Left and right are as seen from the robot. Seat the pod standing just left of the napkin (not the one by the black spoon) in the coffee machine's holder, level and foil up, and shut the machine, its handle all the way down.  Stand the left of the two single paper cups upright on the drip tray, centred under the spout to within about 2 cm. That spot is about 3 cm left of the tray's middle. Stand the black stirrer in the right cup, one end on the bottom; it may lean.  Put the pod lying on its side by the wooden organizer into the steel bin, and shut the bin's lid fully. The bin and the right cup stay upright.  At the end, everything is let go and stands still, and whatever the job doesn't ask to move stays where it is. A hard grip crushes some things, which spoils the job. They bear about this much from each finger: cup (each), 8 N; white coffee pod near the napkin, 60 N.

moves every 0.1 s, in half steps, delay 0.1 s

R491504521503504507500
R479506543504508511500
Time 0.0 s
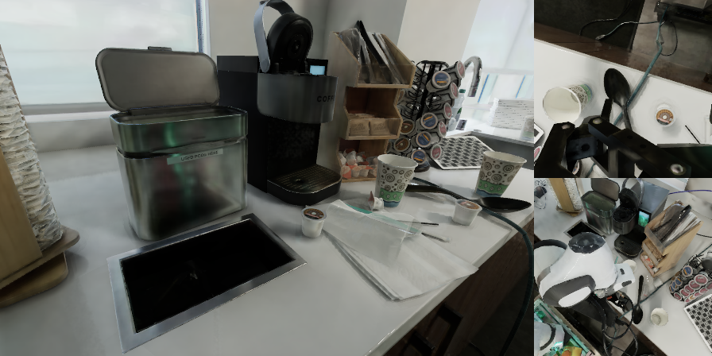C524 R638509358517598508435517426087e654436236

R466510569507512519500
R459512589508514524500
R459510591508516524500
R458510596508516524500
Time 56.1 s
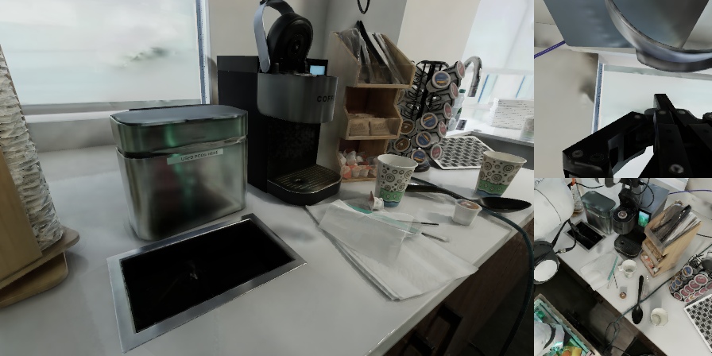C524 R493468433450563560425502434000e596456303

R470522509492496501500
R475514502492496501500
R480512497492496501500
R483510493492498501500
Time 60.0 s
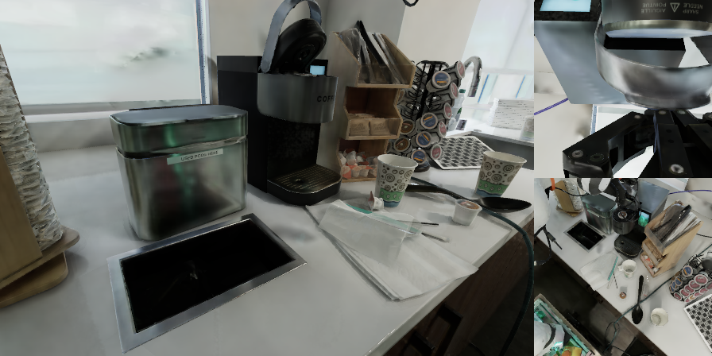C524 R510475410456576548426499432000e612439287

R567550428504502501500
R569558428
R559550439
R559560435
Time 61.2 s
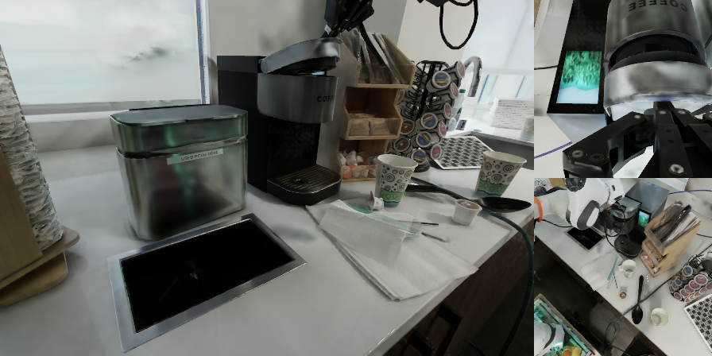C524 R526494394456576548426500433000e628432274

R521526469
R519522473
R516520474
R516520476
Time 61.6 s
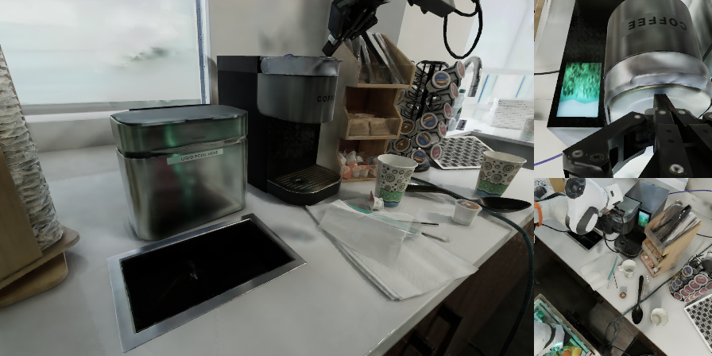C524 R528497392456576548426500433000e629432273

R516524476
R516528476
R516528476
R516528476
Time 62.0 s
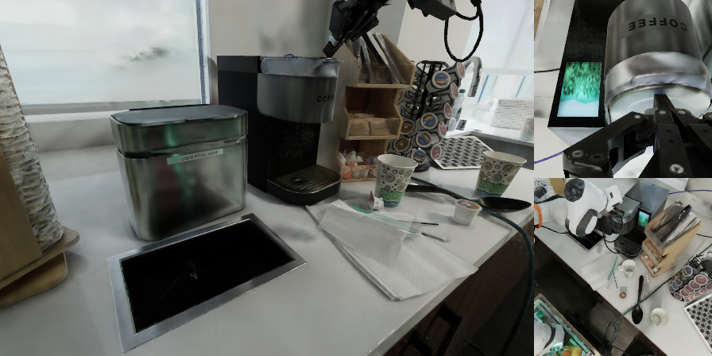C524 R528497392455575549426500433000e630431272

R516528476
R516528476
R514528478
R511528480
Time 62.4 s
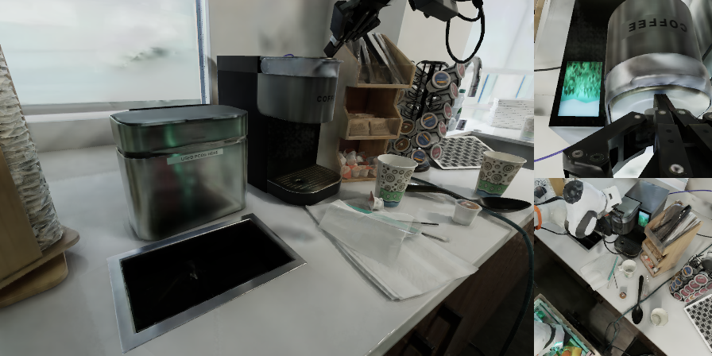C524 R528497391455574550426500433000e630431272

R511528482
R509528483
R509528485
R508528487
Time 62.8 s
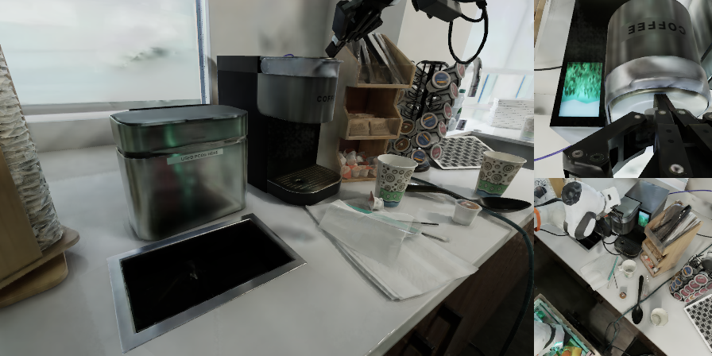C524 R529497390455573551426500433000e631431271

R506528487
R506528487
R518506475
R528486464
R549466447497498495500
R565444436495494495500
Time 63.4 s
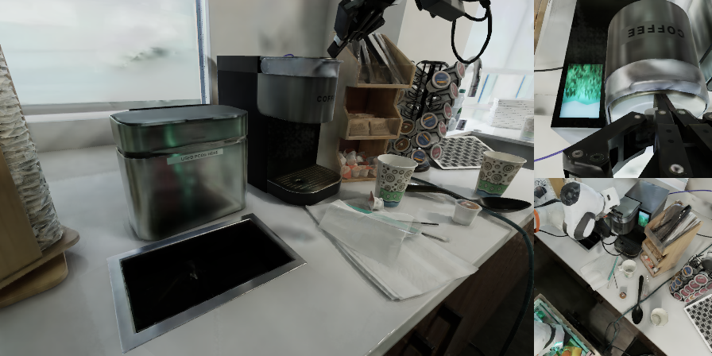C524 R530497389455574550426500433000e633431270

R579466440491488490514
R590496448490480488508
R590526460488476486507
R580552467488472486504
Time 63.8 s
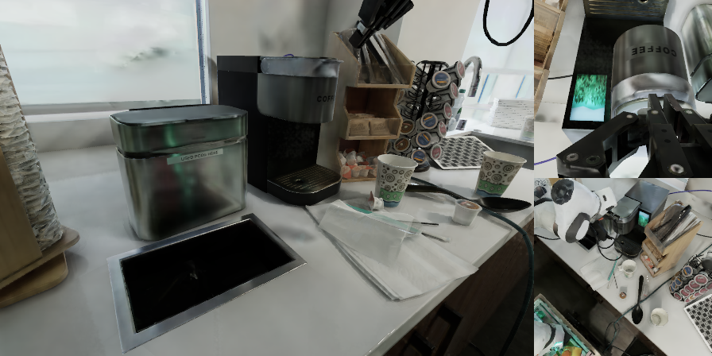C524 R540494382457578545429501430009e642431264

R570562469486470486507
R563564472486468488505
R542540477491476492500
R542538480493476495506
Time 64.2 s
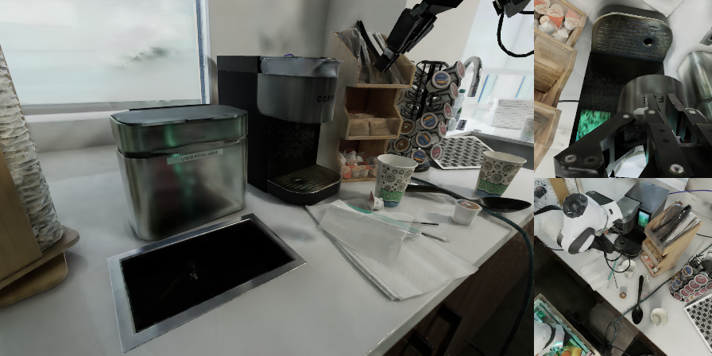C524 R552504379459584535438503422015e647431263

R544540477493474495507
R553552476491470492506
R542534480492476497500
R542536480492476497500
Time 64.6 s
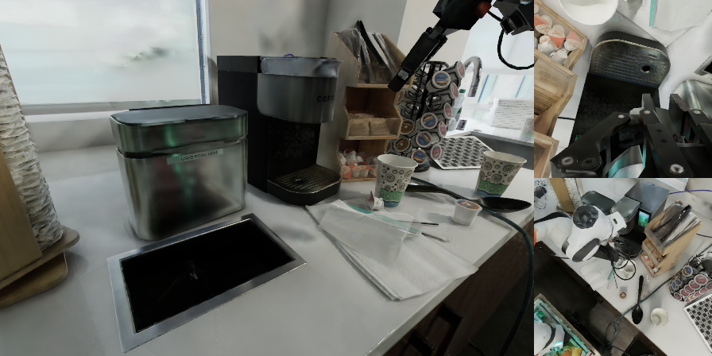C524 R560513377461588528446503416021e649431263

R544538481494474497500
R552548478495470495500
R560556479495468495500
R562558480494468497500
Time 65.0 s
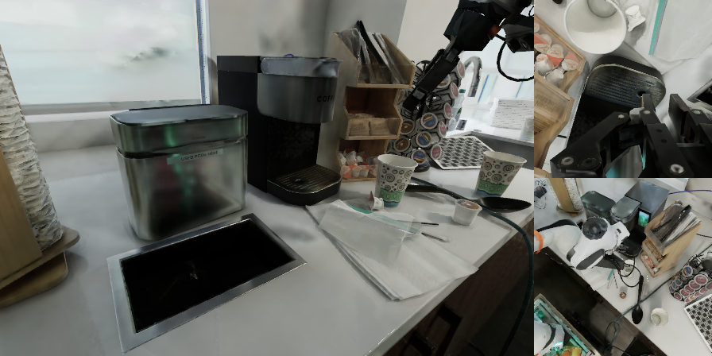C524 R568521376463591521456503410021e651432264

R560556479494468497500
R558556481494468499500
R558554481496468499500
R557556483496468497500
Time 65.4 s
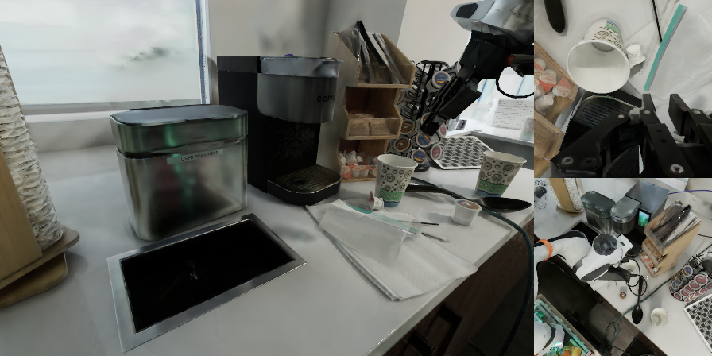C524 R579532373465593513469502405021e653432265

R536536488498476500500
R536538492498478500500
R539542494498476498500
R552554494499472496500
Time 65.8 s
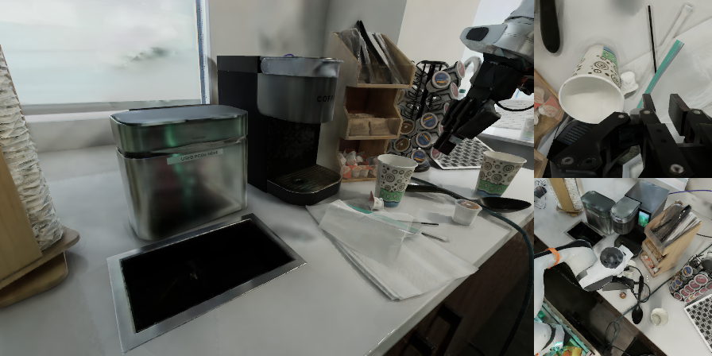C524 R587540370466594508480501402021e654433266

R551568496499472496500
R545576497499474496500
R532572501498478498500
R507578507502484498500
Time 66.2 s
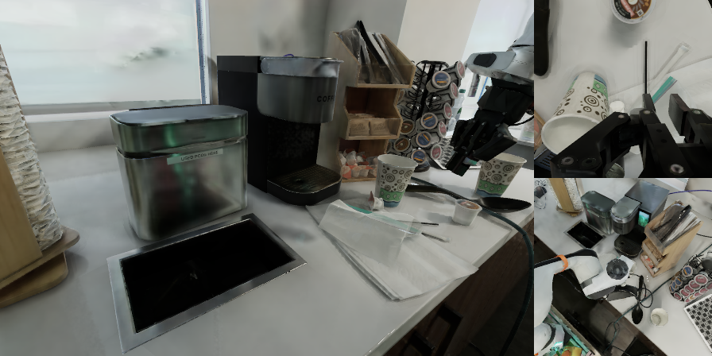C524 R595551367469595501492499400021e653433269

R489582516504490501500
R482570521506494499500
R482568525507496497500
R483560528509498497500
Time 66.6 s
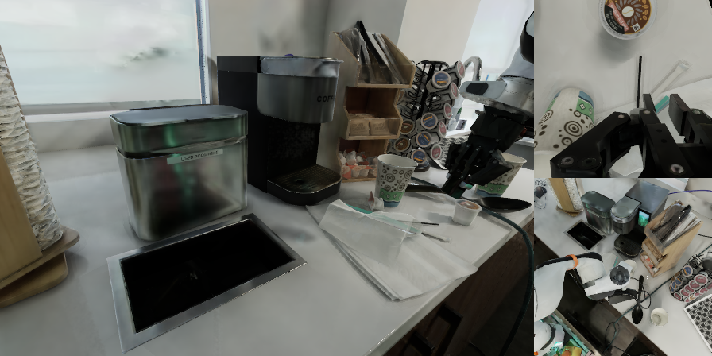C524 R594562365468595498497497400021e645432275

R483554530508498499500
R487546530509498497500
R494528534509498497500
R496520536509498497500
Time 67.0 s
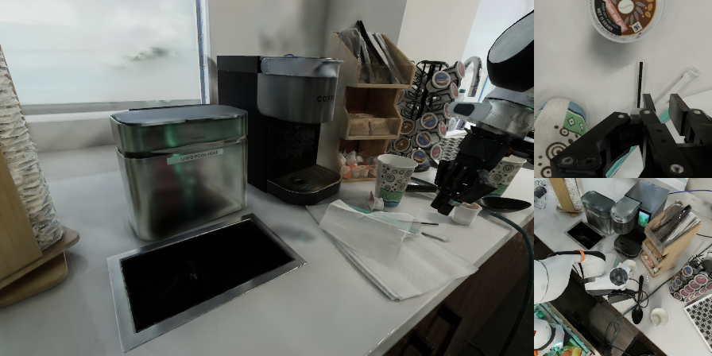C524 R591571364469595497498496400021e634433280

R494514536508500499500
R492512535508500499500
R493510533508498499500
R491510531508498499500
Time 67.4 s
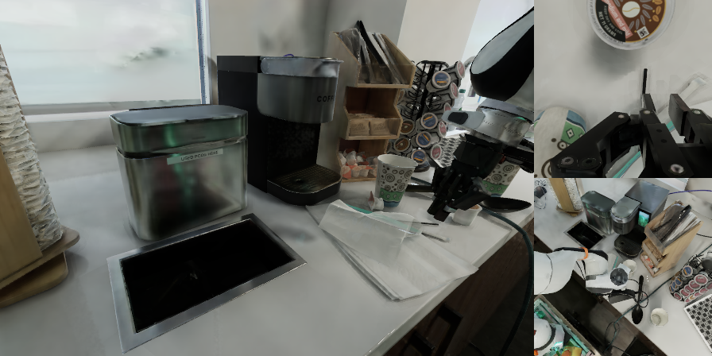C524 R591574365469595497498496400021e627434282

R487510530508498501500
R487510528508498501500
R489506529508498501500
R493500529508498499500
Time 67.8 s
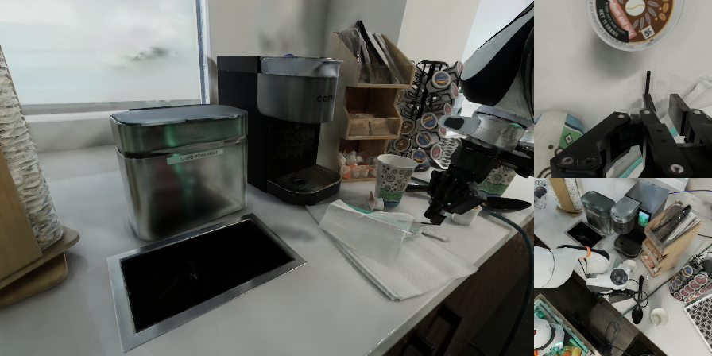C524 R590577365469595497498496400021e623435283

R495496530508498501500
R495492530508500501500
R495490528508500501500
R495490528508500501500
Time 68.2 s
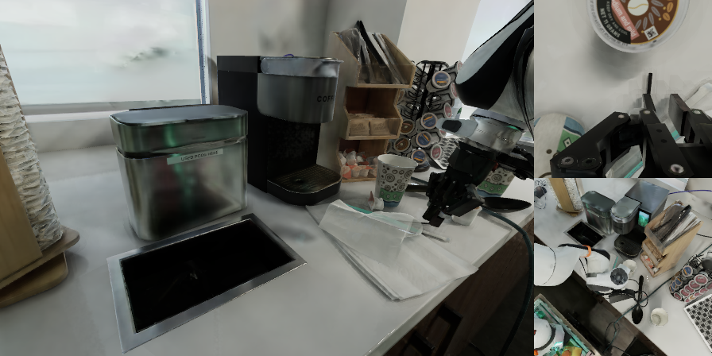C524 R590578366470595497498497400021e621435284

R496492524508500501500
R497496516
R501500508
hold
